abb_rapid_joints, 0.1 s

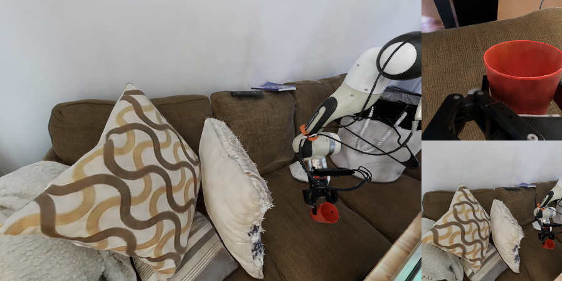R joints -6 62 -4 -110 17 123 -2, 319 -27 110, -68 30 -67, 41 91 0, 71. Camera 138 671 791, 69 -45 -56, -51 -86 6
MoveAbsJ [-6.2,61.6,-3.9,-109.6,16.8,122.9,-1.7], vmax, fine, tool0;
g_MoveTo 70.6;

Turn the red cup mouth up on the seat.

MoveAbsJ [-8.8,72.8,-4.2,-93.7,14.6,105.2,-0.7], vmax, fine, tool0;
g_MoveTo 31.1;
